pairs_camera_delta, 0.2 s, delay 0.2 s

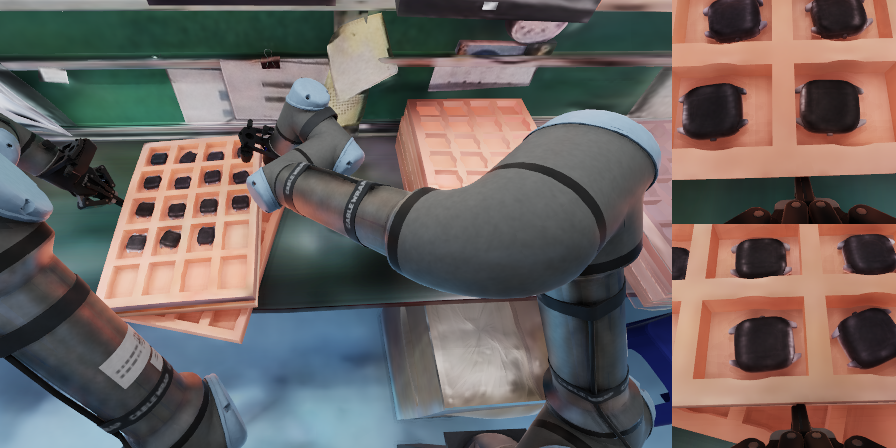R -185 -83 839, -44 52 73, -7 -83 55, 0. L -549 -55 832, 42 47 78, 8 83 -55, 0. Camera 768, 2 -54 -84

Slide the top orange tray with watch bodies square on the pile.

R: position x=+3 y=+4 z=+2 rotation rx=+0.0 ry=-0.3 rz=-0.1 | L: position x=-1 y=+2 z=+3 rotation rx=+0.0 ry=+0.2 rz=-0.2 grip=+1
